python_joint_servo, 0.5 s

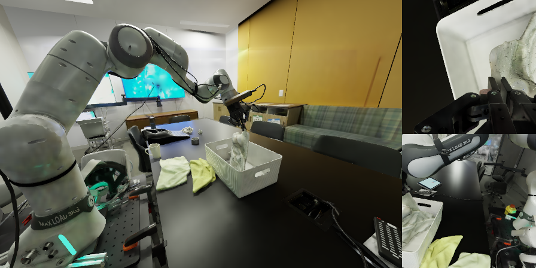R joints 24 37 -11 -79 -22 122 -43, 755 113 305, 23 -38 -89, -88 30 -36, 9. Camera 266 -441 509, 36 88 -30, 92 -39 -6
arm.servo_j([0.416, 0.638, -0.196, -1.383, -0.382, 2.132, -0.744])
arm.gripper.move(0.009)

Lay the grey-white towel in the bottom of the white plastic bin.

arm.servo_j([0.385, 0.943, -0.272, -1.230, -0.491, 2.444, -0.622])
arm.gripper.move(0.000)
